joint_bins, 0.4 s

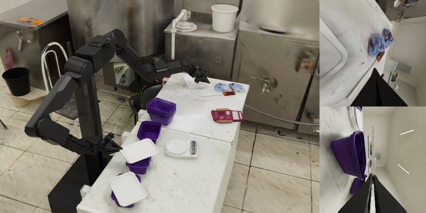R joints 9 68 56 -101 56 -49 44, 296 -345 110, 99 11 0, 0 1 100, 4. L joints 30 -27 22 58 83 40 -29, 543 571 64, 78 16 -60, 59 11 80, 0. Camera 934 -1451 1240, -29 77 -56, 93 36 0

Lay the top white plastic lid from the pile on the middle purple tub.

126 117 129 143 125 124 118 0 123 128 131 122 130 117 128 0
